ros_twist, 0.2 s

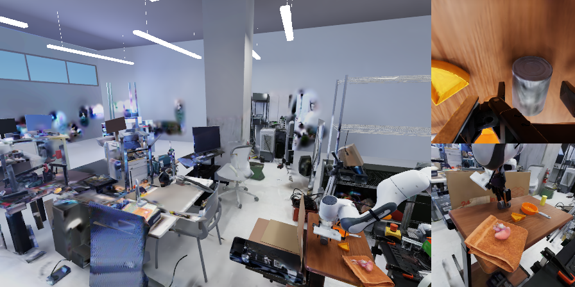R 664 92 38, -2 -38 -93, 100 -3 -1, 64. Camera 747 1379 888, 46 -86 -22, -88 -47 0

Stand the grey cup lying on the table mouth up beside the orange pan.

twist: {linear: {x: -0.001, y: -0.015, z: -0.001}, angular: {x: 0.72, y: -0.02, z: -0.02}}
gripper: {position: 0.064}
